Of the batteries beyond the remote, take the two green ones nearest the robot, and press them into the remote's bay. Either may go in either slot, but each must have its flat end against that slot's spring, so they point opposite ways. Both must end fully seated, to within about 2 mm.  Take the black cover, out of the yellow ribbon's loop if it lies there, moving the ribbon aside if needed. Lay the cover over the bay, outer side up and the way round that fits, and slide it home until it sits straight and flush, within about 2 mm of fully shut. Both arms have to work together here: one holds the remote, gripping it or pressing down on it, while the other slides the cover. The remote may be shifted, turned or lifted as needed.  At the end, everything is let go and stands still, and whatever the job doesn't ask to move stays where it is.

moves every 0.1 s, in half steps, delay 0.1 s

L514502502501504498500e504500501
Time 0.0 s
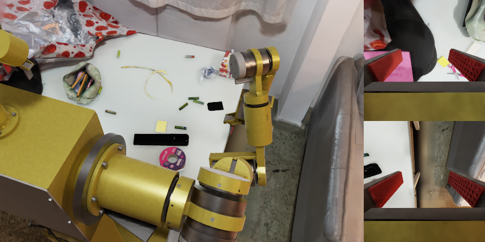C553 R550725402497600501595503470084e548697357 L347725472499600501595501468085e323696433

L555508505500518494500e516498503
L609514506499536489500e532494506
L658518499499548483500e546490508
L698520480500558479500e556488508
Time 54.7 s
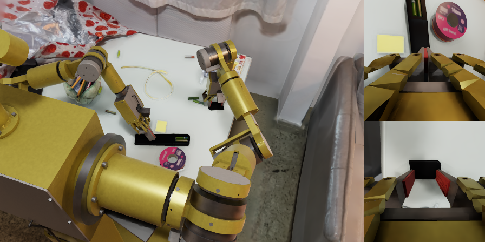C553 R532751459498598521401500489042e549685369 L472747416542587473487476404000e364691426

hold
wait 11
R501494498
R501488498
R500482500500500500518
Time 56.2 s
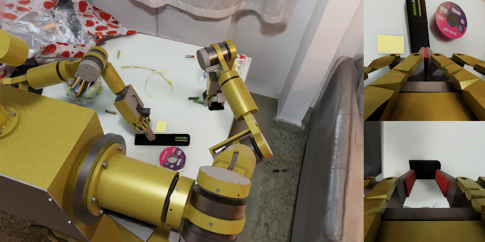C553 R532751459498598521401500489040e549685369 L472747416542587473487476404000e364691426

R499478502500500500519
R499478502502500501525
R499480502502500501515
R500488500500500500509
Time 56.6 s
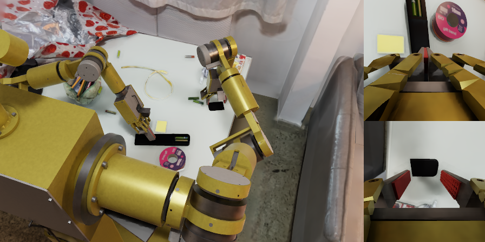C553 R532747458498598521401500489063e549684370 L472747416542587473487476404000e364691426

R500496500
hold
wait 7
R499512502e499504497
R499534502e496512492
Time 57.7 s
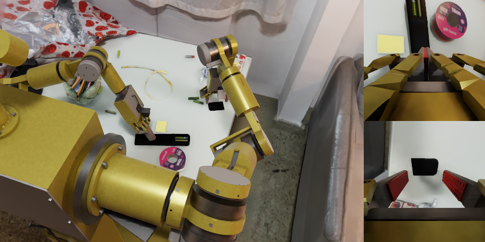C553 R532746459498598521401500489067e550683370 L472747416542587473487476404000e364691426

R500538500e496514492
R501520498e497508495
hold
hold
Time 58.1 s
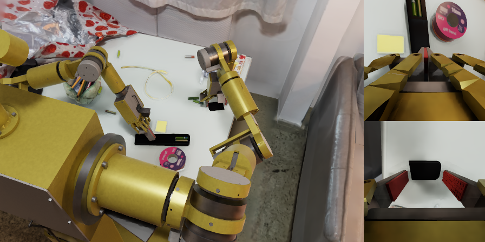C553 R532752459498598521401500489067e549685369 L472747416542587473487476404000e364691426

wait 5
R500502500
hold
R500502500
R500504500
hold
R500504500
hold
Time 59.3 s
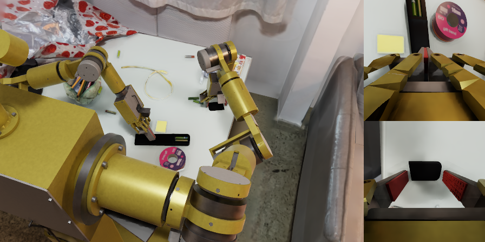C553 R532752459498598521401500489067e549685369 L472747416542587473487476404000e364691426

R500504500
hold
R500504500
hold
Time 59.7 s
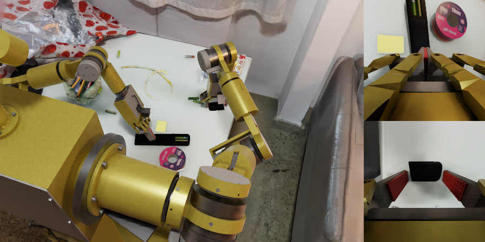C553 R533753459498598521401500489067e549685369 L472747416542587473487476404000e364691426

R500502500
R500504500
R500504500
R500500500
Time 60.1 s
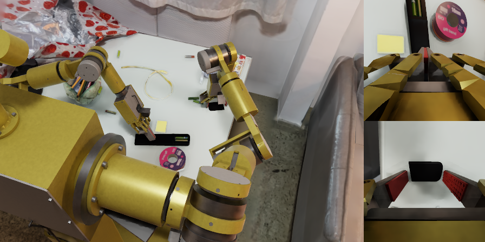C553 R533753459498598521401500489068e549686368 L472747416542587473487476404000e364691426

hold
R500500500
R501498498
hold
R500496500
R500492500
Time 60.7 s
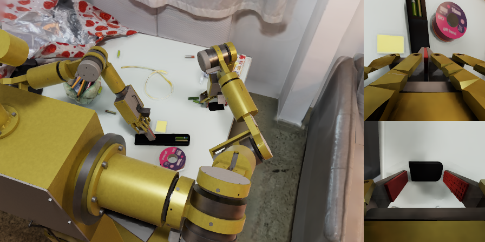C553 R533753459498598521401500489069e549686368 L472747416542587473487476404000e364691426

R499494502500500500495
R499498502500500500495
R500500500502500501495
R500500500500500500495
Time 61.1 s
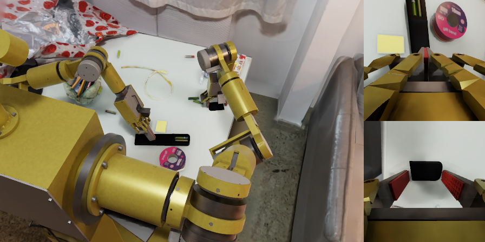C553 R533752459498598521401500489064e549685369 L472747416542587473487476404000e364691426

R500500500500500500495
R500500500502500501495
R500500500500500500495
R500500500500500500495
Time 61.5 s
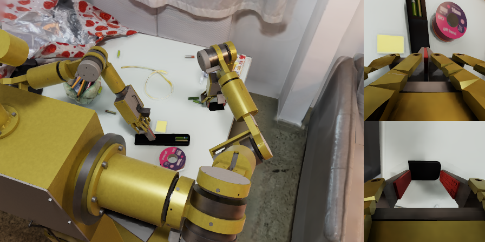C553 R532752459498598521401500489057e549686368 L472747416542587473487476404000e364691426

R500500500500500500495
R502500501500500500495
R500500500500500500495
R501502498500500500495
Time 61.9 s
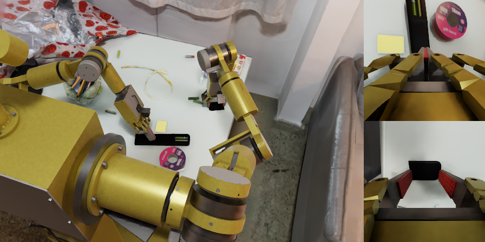C553 R532752459498598521401500489053e549685369 L472747416542587473487476404000e364691426

R498500499500500500508
hold
hold
hold
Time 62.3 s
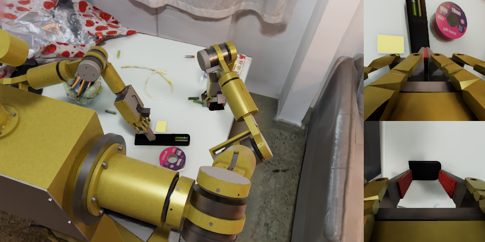C553 R532752459498598521401500489053e549685369 L472747416542587473487476404000e364691426

hold
hold
hold
hold
hold
hold
R500502500
R502504501
R500504500
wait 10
R500500500
hold
R500490500
R500480500
R500450500
R500424500
R501452504
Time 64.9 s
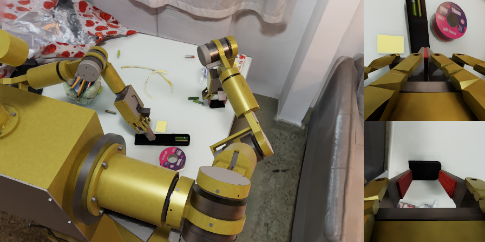C553 R533745458498598520401500489053e550683370 L472747416542587473487476404000e364691426

R501488504
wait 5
R498500499500498500500e501500498
R497502497500494500500e500500500
R496502494498490499500e500502500
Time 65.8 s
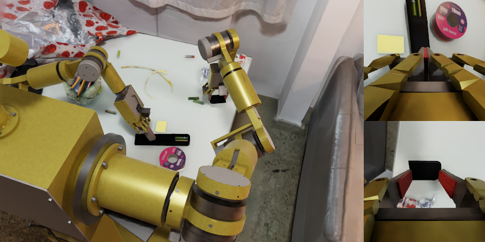C553 R533741458498598521401500488053e550681371 L472747416542587473487476404000e364691426

R492502493499484497500e497500501
R489502490499480497500e497502501
R485504487497476497500e496500501
R483504486496470494500e495500503
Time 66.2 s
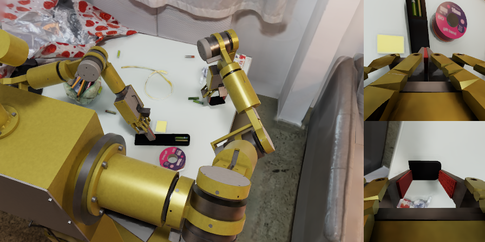C553 R531741457497598519403502475053e550681371 L472747416542587473487476404000e364691426

R482504484496466494500e495500503
R478504482497464497500e496502501
R477504480497460497500e494504500
R478504478496456494500e493502502
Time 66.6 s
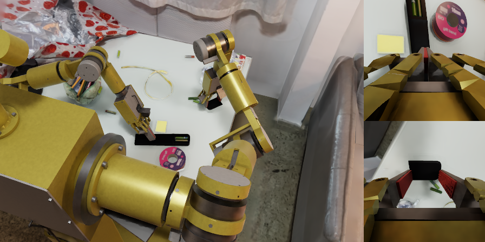C553 R527742453496599515414504450053e549682371 L472747416542587473487476404000e364691426

R478504478496454494500e492502504
R474504477495452496500e493502502
R474504475495450496500e493502502
R475504473495446496500e493504502
